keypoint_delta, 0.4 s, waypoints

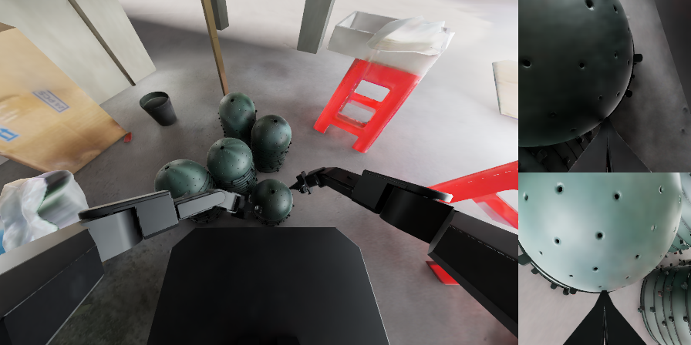R 162 675 299, -75 66 -3, -46 -49 74, 0. L -37 677 190, 48 88 7, -24 20 -95, 0. Base. Camera 771, 0 87 50, 100 0 0

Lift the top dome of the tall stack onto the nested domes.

R489516497493489486493489486 L508503505518490507517487506 B500500503
